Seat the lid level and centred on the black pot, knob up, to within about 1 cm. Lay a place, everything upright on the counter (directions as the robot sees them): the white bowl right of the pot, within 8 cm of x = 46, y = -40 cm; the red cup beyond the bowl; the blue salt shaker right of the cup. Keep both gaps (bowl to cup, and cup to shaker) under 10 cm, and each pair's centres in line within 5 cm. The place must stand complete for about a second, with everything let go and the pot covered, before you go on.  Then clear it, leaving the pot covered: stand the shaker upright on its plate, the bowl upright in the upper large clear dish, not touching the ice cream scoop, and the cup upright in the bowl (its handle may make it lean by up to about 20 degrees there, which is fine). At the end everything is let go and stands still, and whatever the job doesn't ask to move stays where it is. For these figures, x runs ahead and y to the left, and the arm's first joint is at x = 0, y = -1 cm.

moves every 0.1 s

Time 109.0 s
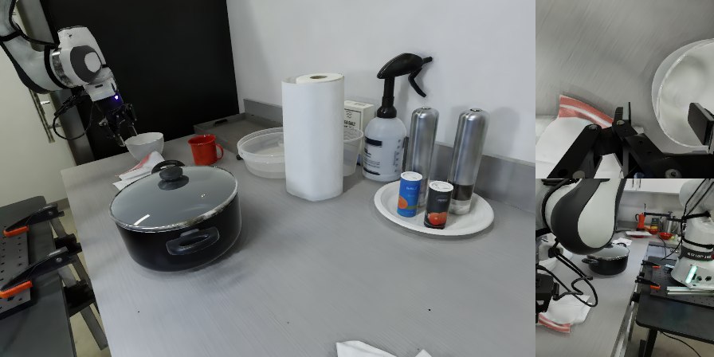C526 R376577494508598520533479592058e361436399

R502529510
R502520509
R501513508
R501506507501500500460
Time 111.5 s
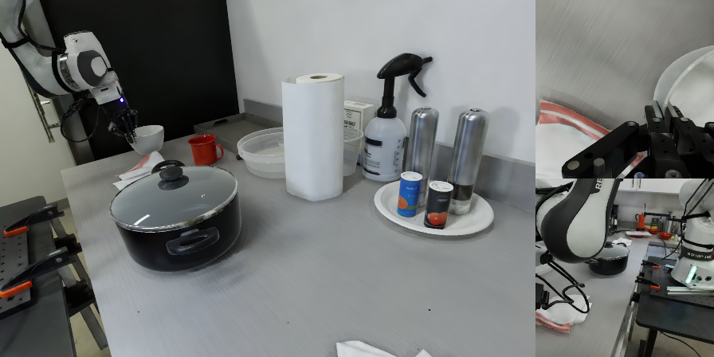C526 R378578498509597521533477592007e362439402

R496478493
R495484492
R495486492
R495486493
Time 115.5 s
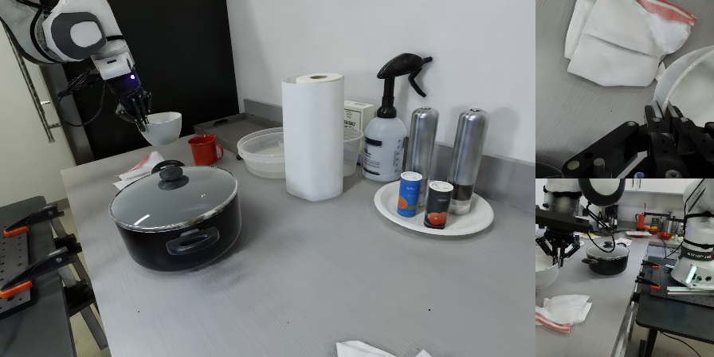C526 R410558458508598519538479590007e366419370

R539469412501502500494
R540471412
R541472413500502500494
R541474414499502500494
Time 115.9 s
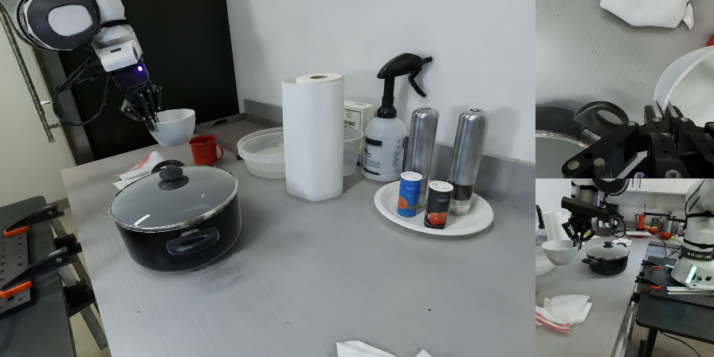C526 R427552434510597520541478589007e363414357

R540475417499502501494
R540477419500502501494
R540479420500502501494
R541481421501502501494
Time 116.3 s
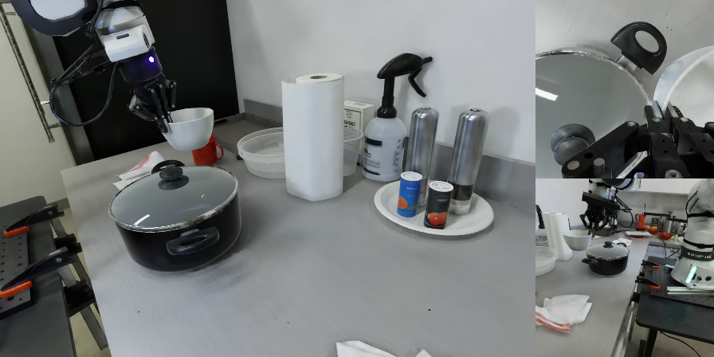C526 R442547413511598519544478587007e362413347

R540483422501502502494
R541485424501502502494
R543486425500502502494
R544489426500502501494
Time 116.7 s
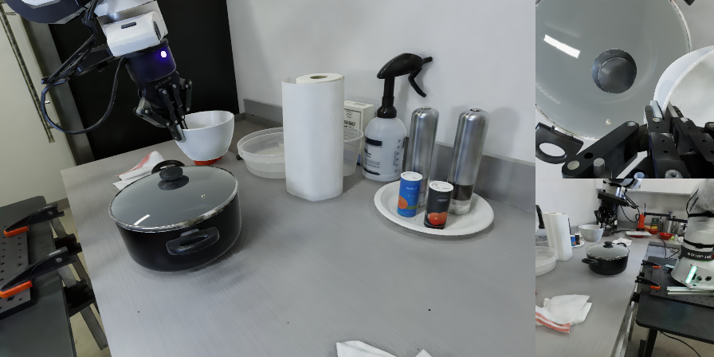C526 R456544389512598519547478585007e362413342

R544492426500502502494
R544498424
R544503422500502502494
R543509421
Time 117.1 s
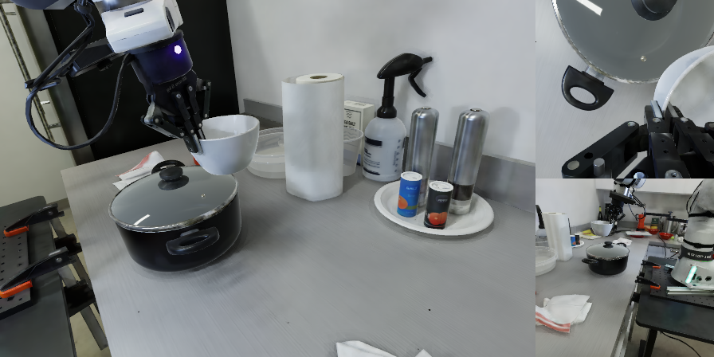C526 R472542362514597520550476583007e367414340

R542514420499502502494
R540525422498501503494
R539534424498501503494
R534551433499500503494
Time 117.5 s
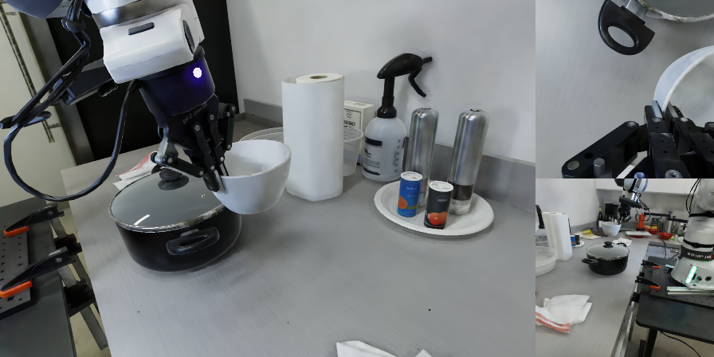C526 R483548338515597519553476581007e379418344

R530565440499500503494
R523574457499500504494
R518579472499500504494
R514569487
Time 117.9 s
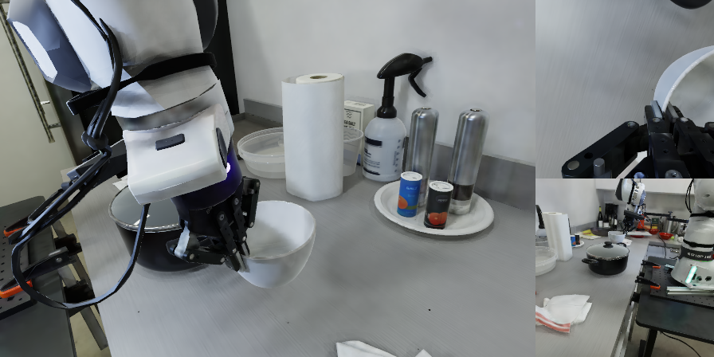C526 R488568323513598517555478581007e398428348

R512558495
R510542500
R508529501
R507518501
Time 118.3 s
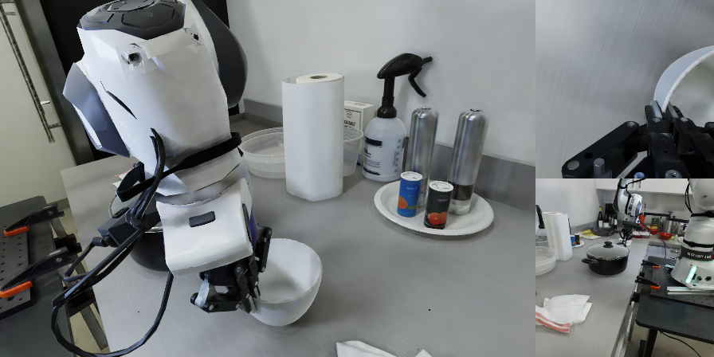C526 R489582323511598516555481581007e408437350

R505511500
R504507500
R503505501
R502504501
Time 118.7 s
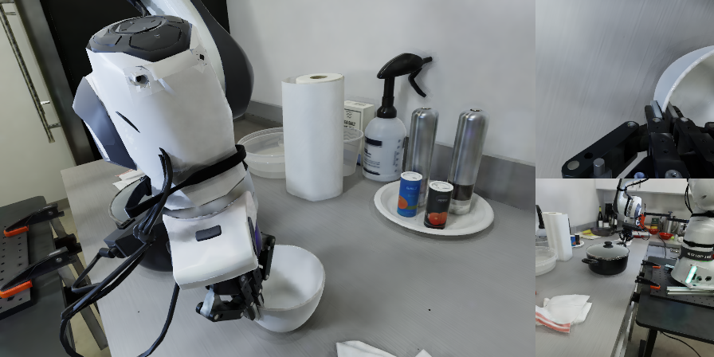C526 R490585322511598516555480581007e410439349

R501502501
R500502501
R500502501
R500502501
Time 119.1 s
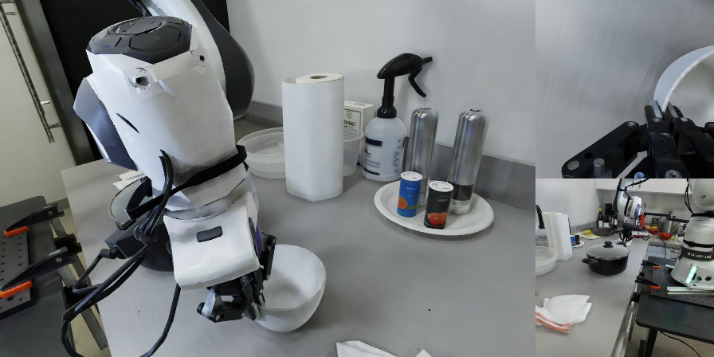C526 R490585322512598517555480581007e410440349

R500502501
R499502501
R499501501
R499501501
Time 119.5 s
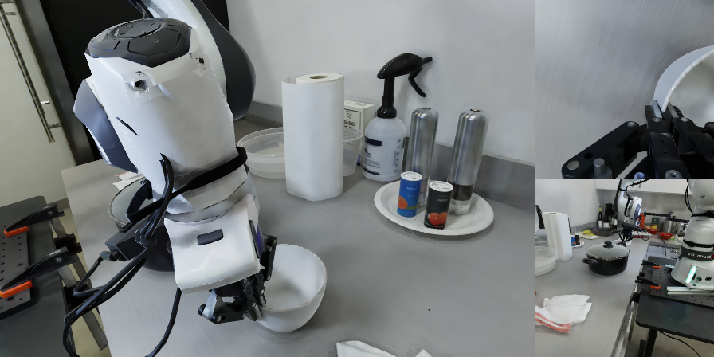C526 R491585322512598518555479581007e410440348

R498501501
R498501501
R498501501
R498501501
R498501501
R498501501
R498501501
R498501501
R498501501
R498501501
R498501501
R498501501
R498501501
R498501501
R498501501
R498501501
R499500501500500500534
R499499500500500500534
R498490498500500500532
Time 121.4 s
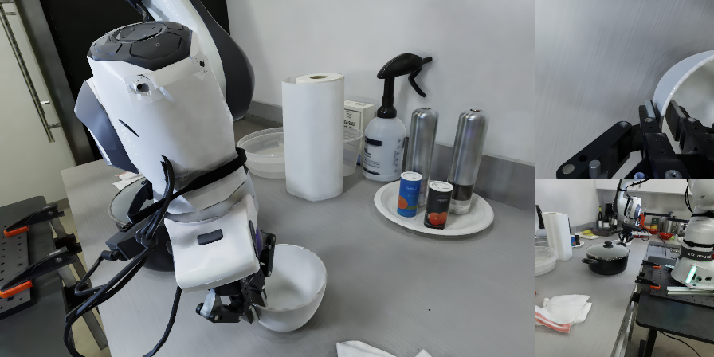C526 R490586323511598518554479581017e410440348

R500479493500501499523
R498461491500501499515
R495445491499501500506
R487435508500500500507
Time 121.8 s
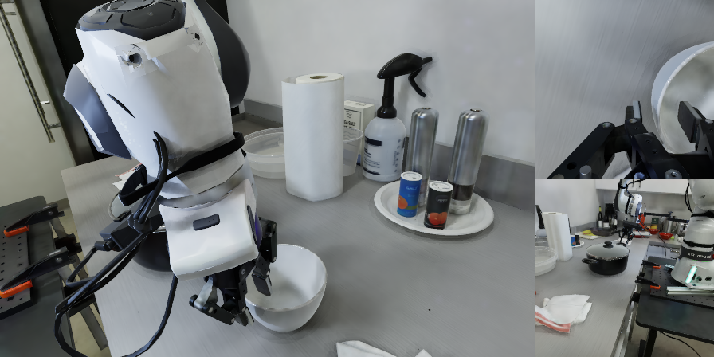C526 R491580322512598517554480582041e407436348

R480432526500500501508
R472440552500500501506
R467448569
R464459579500501502500
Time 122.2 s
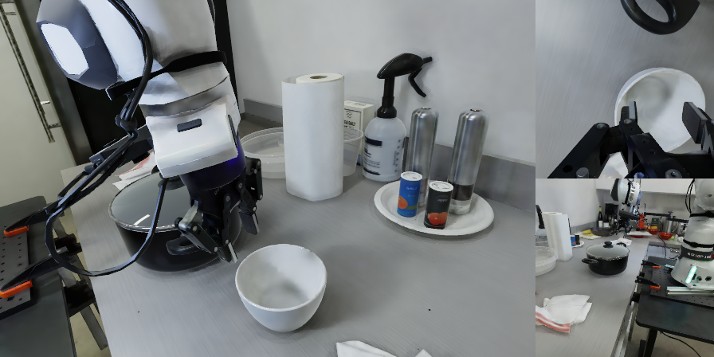C526 R486565337511598516553480583048e394426351

R465467580
R467474578498502501500
R469478575497502501500
R471481575497502501500
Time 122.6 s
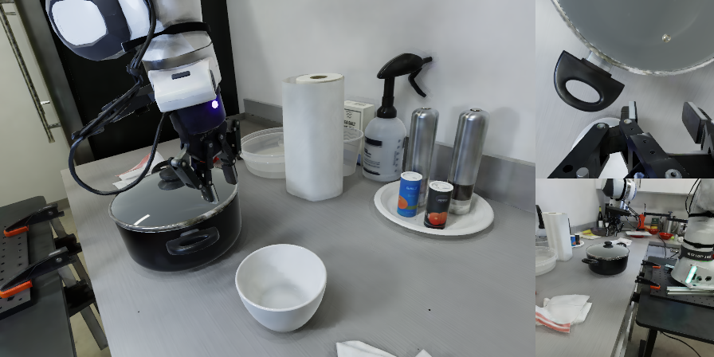C526 R476559364508599514553484583048e383420354

R473483575
R474486575498502500500
R475488576498501500500
R475491576497501501500
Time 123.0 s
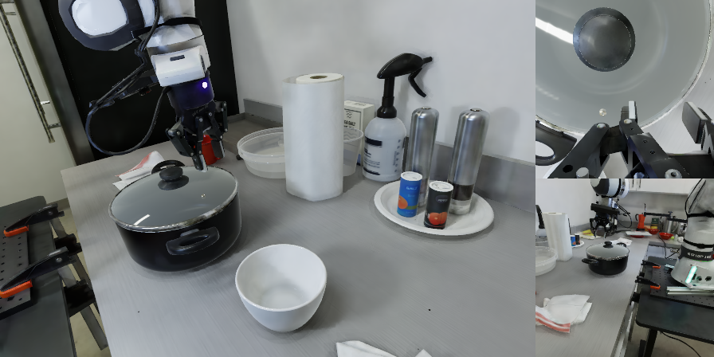C526 R467557390507599512552486584048e377418358

R476493576497502501500
R477495576497502501500
R480497576497502501500
R482501576496502501500
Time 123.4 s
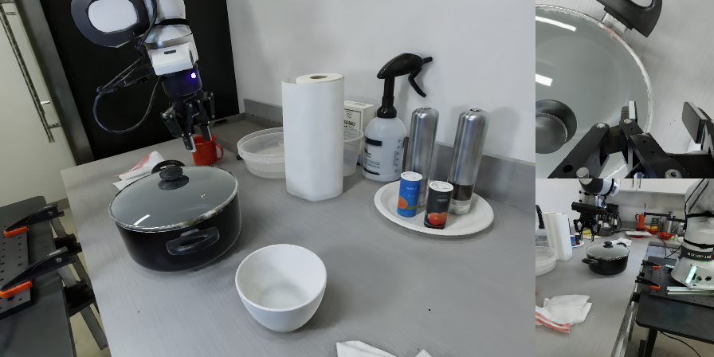C526 R456557415506599511552487585048e374419364

R483505576495502502500
R483508577494501502500
R483510578494501502500
R484511579494501501500
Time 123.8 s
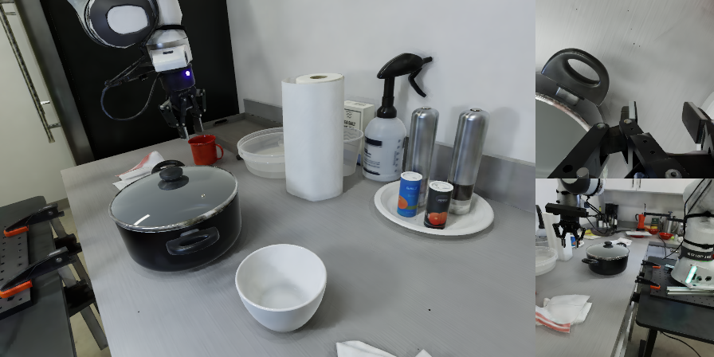C526 R446559440503599509551490585048e374422374

R484511579494502501500
R484512579494502501500
R485512580494502501500
R488513573495502500500
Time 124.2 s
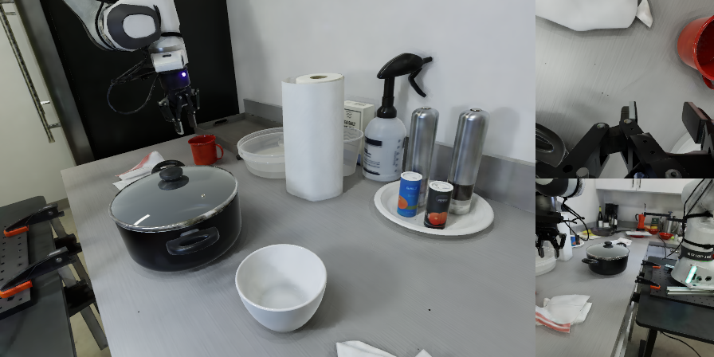C526 R436562464501600507551493586048e373429386

R491513567495502500500
R497513551496502499500
R502512538496502499500
R507512522496502499500
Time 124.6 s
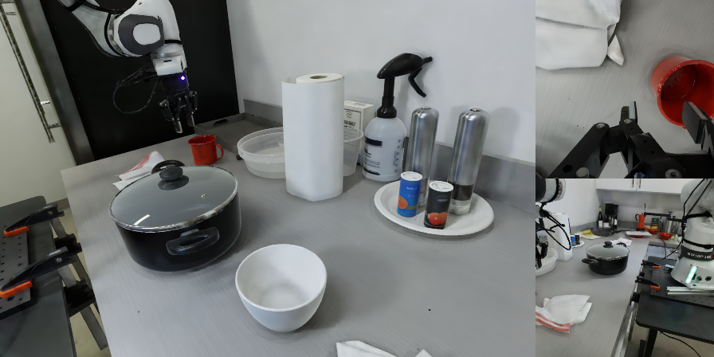C526 R430566480501600506551495586048e372436395

R510511511497502499500
R512506505497502499500
R511502502497502499500
R511498502498502499500
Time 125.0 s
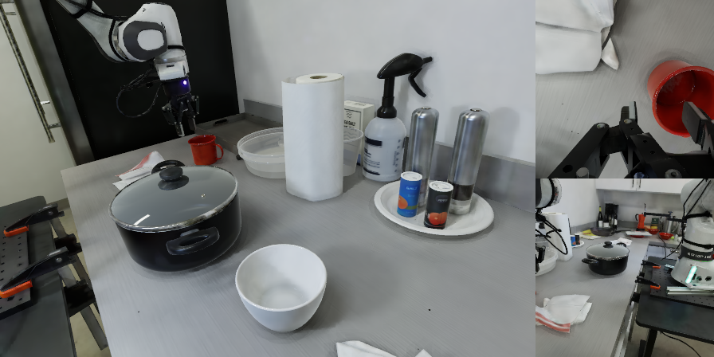C526 R430569482501600505551495586048e373439398

R510496501
R510496500
R510496500
R509497499
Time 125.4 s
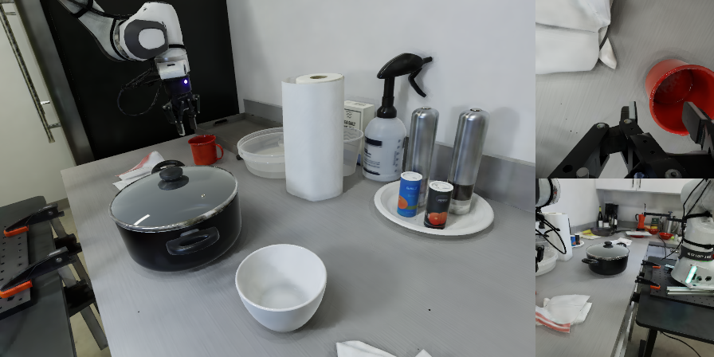C526 R431569482501600504552496585048e373439398

R508498499
R505500499
R502501499
hold
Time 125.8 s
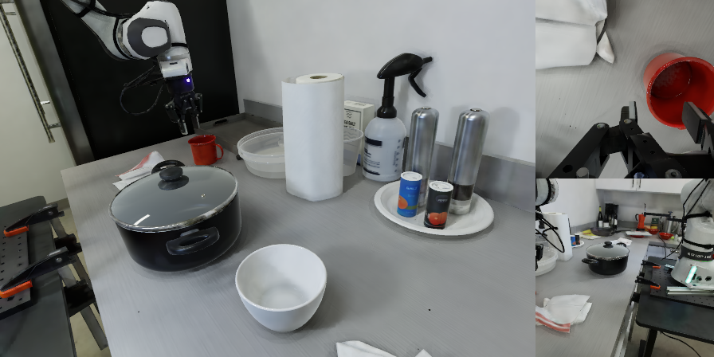C526 R433568482502600503553496585048e373440399

hold
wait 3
R499508500
R499517501
R499528501
